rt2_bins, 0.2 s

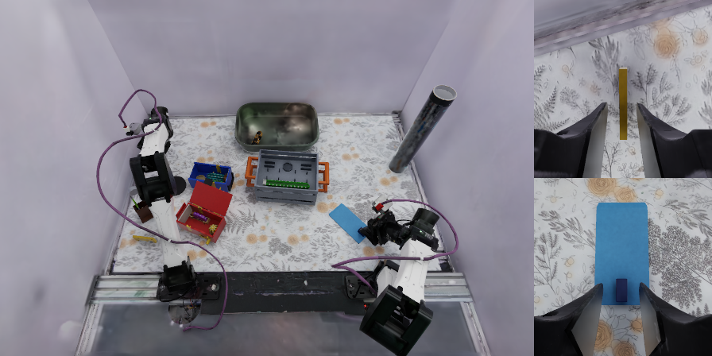R 183 -286 68, 65 53 -54, 63 -78 0, 40. L 501 496 47, 14 62 -78, 97 -25 -3, 31. Camera -196 38 975, 54 1 -84, 0 -100 -1

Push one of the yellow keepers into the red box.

0 128 128 128 128 128 128 145 128 128 128 128 128 128 171
